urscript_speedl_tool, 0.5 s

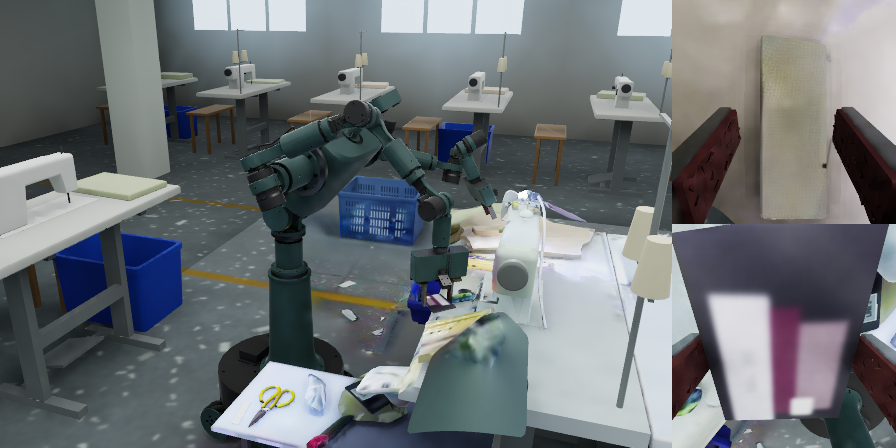R 275 746 1444, 0 100 1, -96 0 -28, 66. L 564 705 2043, 46 88 8, 18 0 -98, 41. Base. Head 5 60. Camera 806, 0 34 94, 100 0 0

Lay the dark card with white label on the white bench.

speedl(in_tool([0.008, 0.094, -0.013, -0.11, 0.01, 0.32]), a=5) # right
rq_move(96) # right
speedl(in_tool([-0.001, 0.000, -0.001, 0.00, 0.00, 0.00]), a=5) # left
rq_move(132) # left
set_base([0.000, 0.000, 0.002])
set_head([0.00, 0.00])
